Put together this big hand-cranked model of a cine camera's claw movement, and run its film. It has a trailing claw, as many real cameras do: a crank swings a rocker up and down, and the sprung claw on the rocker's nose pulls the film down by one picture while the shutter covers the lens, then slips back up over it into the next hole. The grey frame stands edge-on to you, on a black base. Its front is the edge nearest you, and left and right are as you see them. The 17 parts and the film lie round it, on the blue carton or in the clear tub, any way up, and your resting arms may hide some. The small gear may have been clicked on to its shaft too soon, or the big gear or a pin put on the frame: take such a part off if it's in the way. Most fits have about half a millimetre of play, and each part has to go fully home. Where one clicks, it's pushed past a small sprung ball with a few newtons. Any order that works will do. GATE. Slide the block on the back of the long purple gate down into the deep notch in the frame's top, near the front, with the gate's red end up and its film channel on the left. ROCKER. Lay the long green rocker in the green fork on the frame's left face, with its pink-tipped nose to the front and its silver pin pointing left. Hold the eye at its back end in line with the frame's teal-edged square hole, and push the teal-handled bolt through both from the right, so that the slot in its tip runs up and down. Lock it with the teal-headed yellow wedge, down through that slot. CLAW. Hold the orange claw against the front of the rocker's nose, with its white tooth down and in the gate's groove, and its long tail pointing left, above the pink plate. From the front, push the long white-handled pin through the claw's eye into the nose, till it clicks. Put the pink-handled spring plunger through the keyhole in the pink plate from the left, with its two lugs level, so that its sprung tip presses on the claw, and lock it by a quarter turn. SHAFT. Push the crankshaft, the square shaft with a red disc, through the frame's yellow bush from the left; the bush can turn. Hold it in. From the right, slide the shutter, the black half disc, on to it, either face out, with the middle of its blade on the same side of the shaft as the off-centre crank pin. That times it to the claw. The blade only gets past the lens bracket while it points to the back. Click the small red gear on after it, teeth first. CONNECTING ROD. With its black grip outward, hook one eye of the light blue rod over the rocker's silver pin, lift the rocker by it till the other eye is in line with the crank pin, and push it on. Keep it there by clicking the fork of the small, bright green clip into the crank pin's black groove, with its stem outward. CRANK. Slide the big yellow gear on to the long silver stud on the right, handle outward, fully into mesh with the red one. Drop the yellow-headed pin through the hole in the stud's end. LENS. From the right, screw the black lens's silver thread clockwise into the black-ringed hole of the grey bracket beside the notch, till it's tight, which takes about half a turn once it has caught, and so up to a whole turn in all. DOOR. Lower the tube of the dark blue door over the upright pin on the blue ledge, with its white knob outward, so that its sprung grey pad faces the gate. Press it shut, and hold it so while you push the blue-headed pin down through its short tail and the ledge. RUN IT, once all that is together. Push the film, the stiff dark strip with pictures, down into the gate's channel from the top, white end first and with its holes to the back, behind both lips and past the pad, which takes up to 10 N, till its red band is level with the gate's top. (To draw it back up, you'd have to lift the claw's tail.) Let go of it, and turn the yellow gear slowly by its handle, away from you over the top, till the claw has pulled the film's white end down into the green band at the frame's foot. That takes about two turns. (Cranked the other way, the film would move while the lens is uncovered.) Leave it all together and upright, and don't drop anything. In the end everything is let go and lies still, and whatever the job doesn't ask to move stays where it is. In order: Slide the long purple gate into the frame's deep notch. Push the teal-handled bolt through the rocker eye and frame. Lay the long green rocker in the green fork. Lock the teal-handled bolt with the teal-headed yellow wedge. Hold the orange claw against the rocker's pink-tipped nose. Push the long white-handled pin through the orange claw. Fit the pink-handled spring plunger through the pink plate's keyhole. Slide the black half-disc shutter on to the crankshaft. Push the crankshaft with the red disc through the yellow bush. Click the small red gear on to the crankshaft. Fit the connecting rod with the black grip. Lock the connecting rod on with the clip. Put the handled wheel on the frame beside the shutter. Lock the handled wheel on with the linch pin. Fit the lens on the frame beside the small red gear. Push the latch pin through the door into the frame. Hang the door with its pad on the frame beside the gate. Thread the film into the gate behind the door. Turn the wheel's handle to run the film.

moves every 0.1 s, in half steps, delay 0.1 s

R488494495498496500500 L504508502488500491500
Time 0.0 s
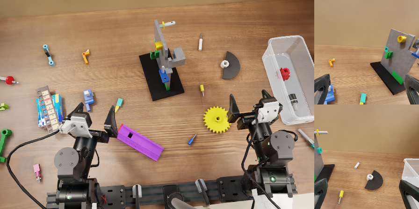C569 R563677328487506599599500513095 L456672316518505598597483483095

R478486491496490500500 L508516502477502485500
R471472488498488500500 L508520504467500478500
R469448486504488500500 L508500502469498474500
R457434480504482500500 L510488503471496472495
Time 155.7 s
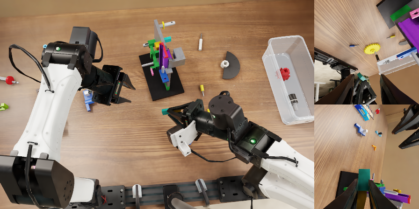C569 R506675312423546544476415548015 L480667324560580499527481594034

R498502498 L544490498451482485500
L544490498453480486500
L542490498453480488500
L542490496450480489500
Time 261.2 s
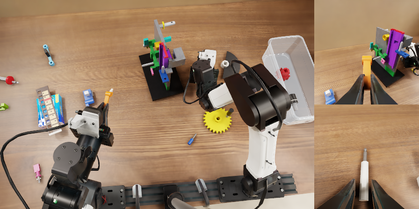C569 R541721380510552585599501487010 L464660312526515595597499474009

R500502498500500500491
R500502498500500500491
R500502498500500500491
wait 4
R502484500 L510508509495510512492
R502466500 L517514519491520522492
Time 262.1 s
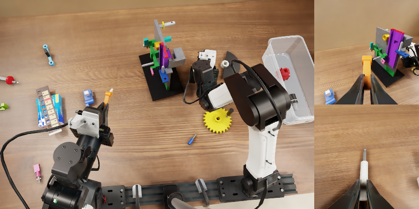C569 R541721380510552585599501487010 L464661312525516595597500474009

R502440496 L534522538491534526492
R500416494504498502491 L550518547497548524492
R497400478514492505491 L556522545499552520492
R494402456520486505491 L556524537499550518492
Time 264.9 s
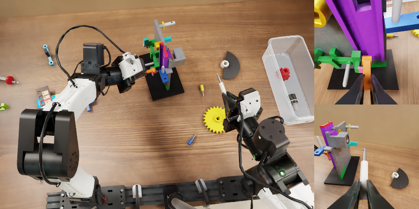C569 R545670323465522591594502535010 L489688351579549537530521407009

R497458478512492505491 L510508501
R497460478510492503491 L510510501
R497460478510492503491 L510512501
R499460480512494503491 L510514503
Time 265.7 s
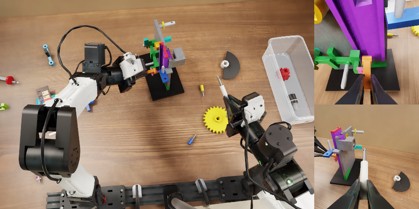C569 R545667320462520590592501539010 L489689351580549536529520407009

R500472492508498504491 L508502500
R500474492508498504491 L508502500
R498480494506498502491 L508500500
R500488496 L506498500
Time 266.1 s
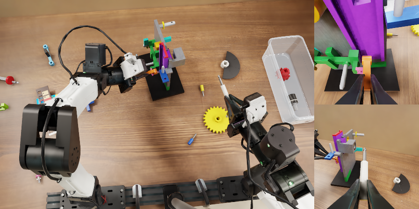C569 R545664319461516591592501540010 L490690351580549535528520406009

R500496498 L504496502
L502496502
hold
hold
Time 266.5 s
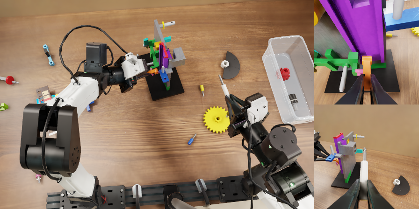C569 R545663319461516591592501540010 L490690351580549535528521406009

hold
R474516497492486496491 L500502502500500502492
R448530493484474493491 L500504504500500504492
R430544492477464489491 L500506504498500506492
R424550492475462489491 L500510502496500508492
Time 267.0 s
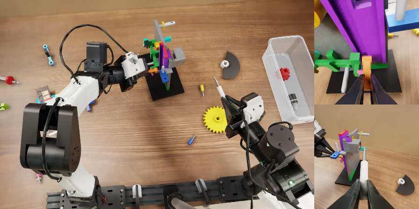C569 R540667318453523585588501548010 L490689352579550535528522406009

R424544490477462489491 L500512502496500508492
R425540488478460491491 L500512502496498506492
R424538490478460491491 L502510500496498506492
R423540488477460489491 L504508498496498504492
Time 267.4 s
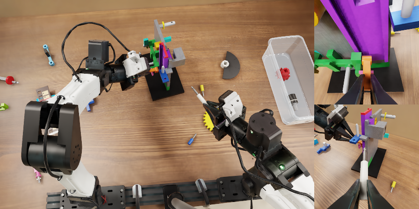C569 R529675317440538570577504564010 L491690353577553535527523406009

R422544496483470489491 L504506498
R424546506491482489491 L504508498
R443542509495492490491 L502506498
R465544524501514488491 L504504500
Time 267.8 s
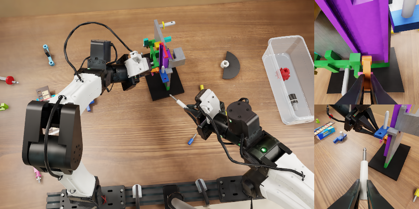C569 R516682316432547556565505576010 L492691353577554535526523406009

R476538539513532491491 L504502502
R486542547517546489491 L504502504
R501562550513554485491 L504502506
R513574551511560483491 L502502504
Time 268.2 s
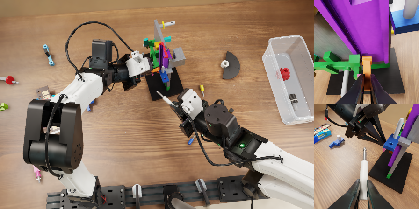C569 R506685322439542567572496569010 L492691354577554535526523406009

R517570551513560485491
R519568549515560485491
R520558547517558485491
R522536535513546489491
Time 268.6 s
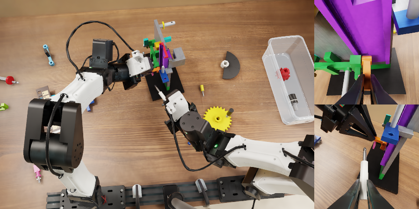C569 R504695329459540582585485550010 L492691354577554535526523406009

R518518533514542493491
R510510531516538497491
R507518528514536497491
R513518519510528497491
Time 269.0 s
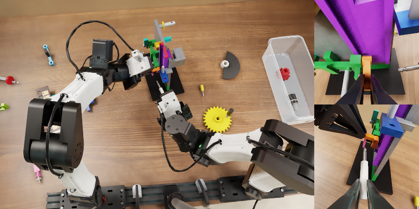C569 R503698334473535590591479535010 L492691354577554535527521406009

R515510519508524498491
R513504519506520498491
R511504519506516498491
R511506519504514500491
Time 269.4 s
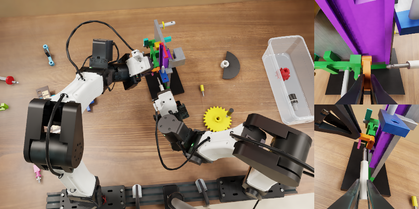C569 R502698337480532593593477528010 L492691354577554535527521406009

R513508519504514498491
R511508519504514498491
R515506515502512498491
R517508511502510498491
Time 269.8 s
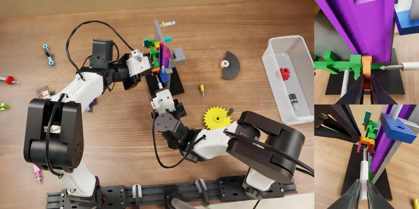C569 R501698338482531593594477526010 L492691354577554535527521406009

R518508507502510498491
R516508505502510496491
R516508505502508496491
R516508505500508498491
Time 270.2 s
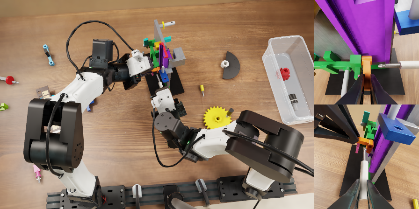C569 R502698339483530594594477524010 L492691354577554535527521406009

R512508503500506498491
R510506503
R508506500
R504502500
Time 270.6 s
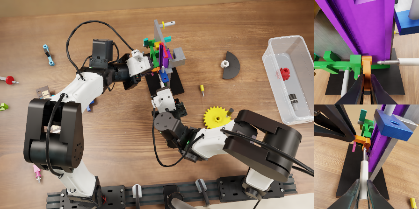C569 R503699339486530594594476522010 L492691354577554535527521406009

hold
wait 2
R498502498500502500491
R496502498500502498491
R498502502
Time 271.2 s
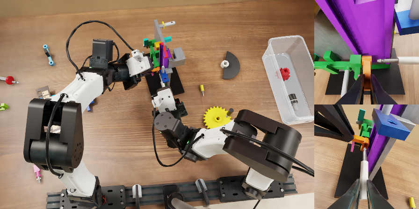C569 R504699340487530595595475521010 L492691354577554535527521406009

R498498508
R496496508
R494496508
R492496506
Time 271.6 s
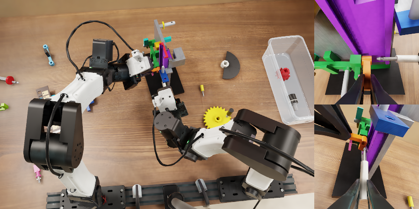C569 R504699340488530595595475520010 L492691354577554535527521406009

R490496505
R490496505
R490496505
R490496505
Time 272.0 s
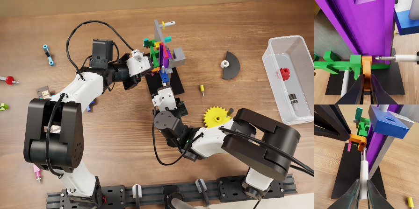C569 R504699341488530595595475519010 L492691354577554535527521406009

R490496503
R490496503
R490498501
R492498502
R494500500
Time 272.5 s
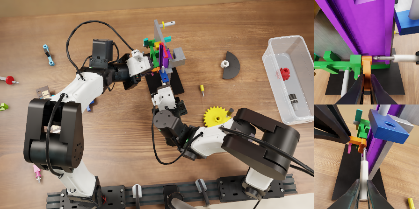C569 R503699341488529595595476519010 L492691354577554535527521406009

R496500500
hold
hold
hold
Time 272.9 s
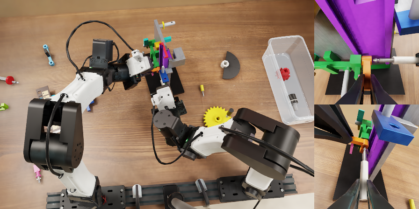C569 R503699341487530595595475521010 L492691354577554535527521406009

hold
hold
R500500502500502500508
R498500504
R498498504
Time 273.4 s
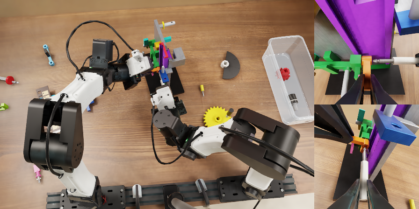C569 R503699341487530595595475521011 L492691354577554535527521406009

R500500504
R502502504
R502500504
hold
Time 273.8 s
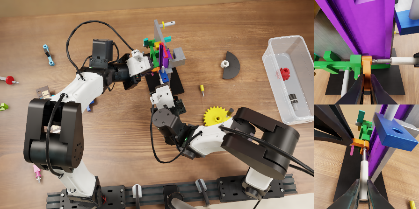C569 R502698342488530595595475520011 L492691354577554535527521406009

R500502502
R500502504
R500502504
R498500504
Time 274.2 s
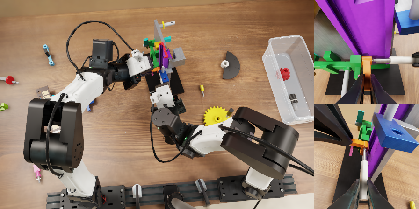C569 R503698342488530595595475520011 L492691354577554535527521406009

hold
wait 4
R500500502
R500500504
R500498506
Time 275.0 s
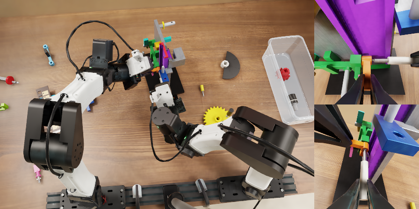C569 R502698343488530595595475520011 L492691354577554535527521406009

R500500506
R500498506
R500498506
R500498506
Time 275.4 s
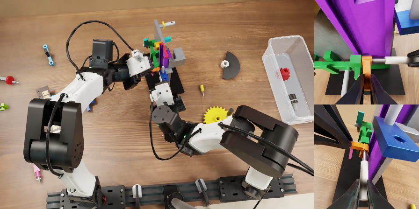C569 R502698344488530595595475520011 L492691354577554535527521406009

R500498508
R497498510
R497498512
R497496512
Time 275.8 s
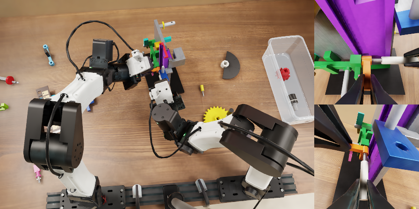C569 R502698346488530595595475520011 L492691354577554535527521406009

R497496514
R497496516
R497496516
R497494516502502502500
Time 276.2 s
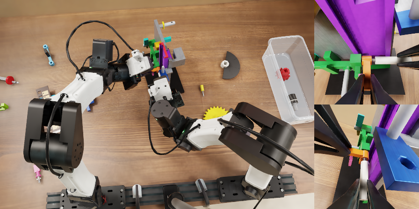C569 R501697348488530595595475520011 L492691354577554535527521406009

R497490516504502504500
R497488520504502504500
R499490512
R499490510
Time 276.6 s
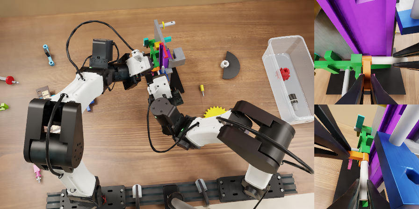C569 R501697349488530595595475520011 L492691354576554535527522406009

R499490510
R499490510
R499490510504502504500
R499490510504502504500
R500500500500500500500
hold
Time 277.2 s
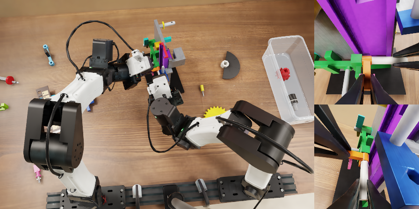C569 R501697349488530595595474520011 L492691354576554535527522406009

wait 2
L500500498498502500514
R500500500 L500500498498502500511
R500500500500500500514 L500498500500500500508
R502500500500500500511 L500496506
R502500498500500500505 L500496506
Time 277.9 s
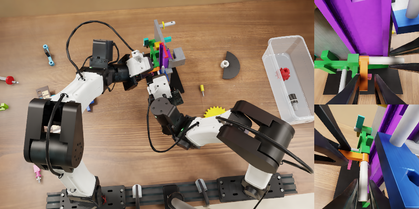C569 R501697349488530595595475520022 L493692353577554533527520406020

L500496506
L500496506
L500496506
L498498504
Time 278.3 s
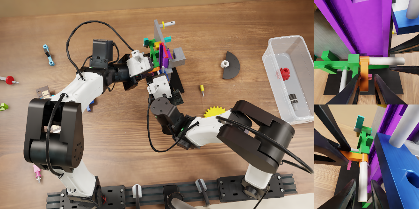C569 R501697349488530595595475520022 L493691354577554534527521406020

L498498504
L498498504
hold
R501498480 L474486495
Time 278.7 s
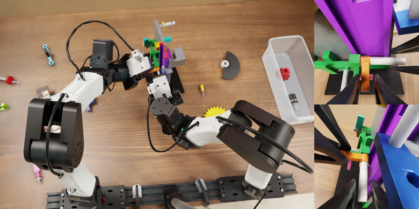C569 R501697349488530595595475520022 L492691354577554534527521406020

R500494464 L451474485500496500500
R513484451500498502500 L436470465500488500500
R525470443 L428464452502482496500
R528470455504502508500 L447480443496484496500
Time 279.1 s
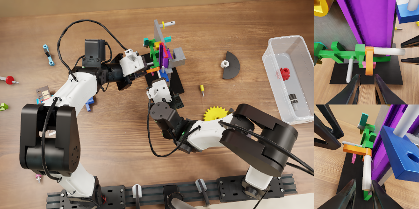C569 R501696343486531594594473523022 L485687352574555540532523408020

R540466464503502510505 L447504435488480495500
R554468469503500510505 L444516427482474495500
R560462471503498512500 L440516425480472495500
R560460469501494514506 L438512427480468495500
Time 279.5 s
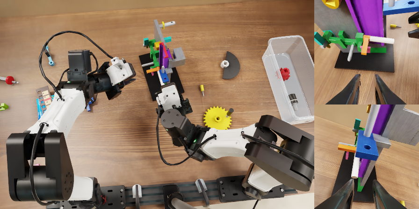C569 R508690338484527595595478523026 L476685343570555547543521412020

R562462467501492514506 L436516427480466495500
R558466467501490512500 L440518429480468497500
R556466465499488512506 L440520429480466497500
R556468463499488510506 L438520427480466497500
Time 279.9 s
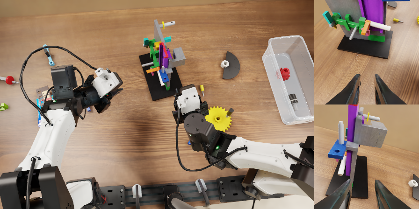C569 R519682333479525595595484525034 L467684334562557554557515419020

R548468466501488512500 L444522431480468495500
R548468468501486512506 L443522435480466497504
R552472465499486510506 L443524433478466497500
R540476470501486510500 L455524442480470497500
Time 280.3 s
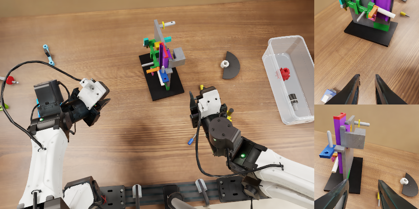C569 R530676328475523594595490528042 L457684325552561560571509430023

R538470468503484512500 L459524446482472499500
R542478466500484508500 L459526444478470497500
R542472466501484510500 L459526446478470497500
R538460466503480514500 L455524446478468499506
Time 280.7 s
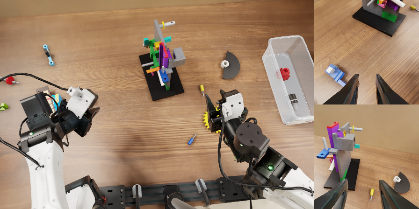C569 R540670323471519594595496531042 L450683318542566563581504441023

R538452462505478514500 L451524441478464499506
R520444467507478514500 L460520452484472501500
R489450473509476511500 L456516452484470501500
R475472481506478504500 L451516443478466501500
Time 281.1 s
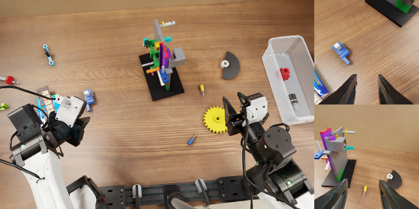C569 R547666320467517593594501534042 L443685311531572562590499456029

R481484487504484502500 L439512437478462503506
R490482491504492502500 L433504438480462507506
R494484492504494502500 L431500438482462509506
R496484494 L435500439480464509500
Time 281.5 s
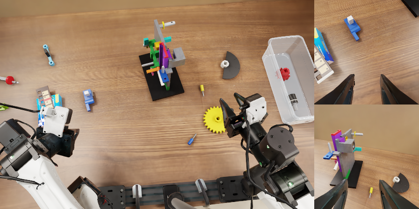C569 R545665319462517591592501539042 L432686301517580558598494480036

R498484494 L435504437480464509500
R500490498 L435506435480464507500
R500494498 L458508452484476505500
L462520452486480503505
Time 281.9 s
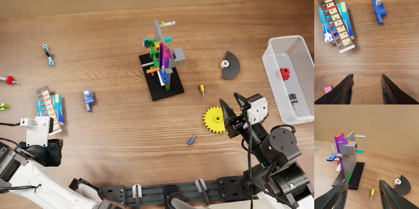C569 R545664318460515590592502540042 L422686292502585553600498501037

L461532446486478499505
L465536448486478497500
L471550448488482497500
L471562446490482497500
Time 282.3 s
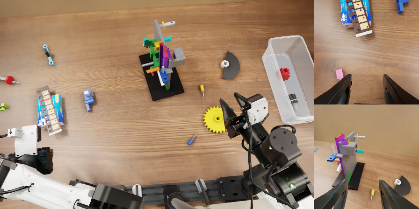C569 R545663318460515590592502540042 L414689286493588548599500514042

L482564453490486493500
L488568453492486492500
L486568453492486494500
L490568453492486492500
